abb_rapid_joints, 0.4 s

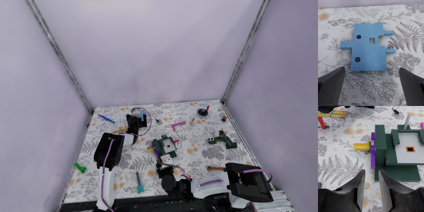R joints 78 96 38 41 62 13, 218 35 127, 95 27 -13, 28 -96 1, 24. L joints -17 129 73 40 -9 -4, 580 165 51, 96 -11 -27, -11 -99 1, 87. Camera -95 53 879, 70 -5 -72, -9 -100 -2
T_ROB_R: MoveAbsJ [77.8,95.6,38.4,41.3,61.5,13.5], vmax, fine, tool0;
T_ROB_R: g_MoveTo 23.6;
T_ROB_L: MoveAbsJ [-16.6,128.9,72.9,39.7,-9.4,-3.9], vmax, fine, tool0;
T_ROB_L: g_MoveTo 86.7;

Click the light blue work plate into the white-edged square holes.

T_ROB_L: MoveAbsJ [-16.2,129.1,72.9,40.7,-9.9,-3.7], vmax, fine, tool0;
T_ROB_L: g_MoveTo 87.6;
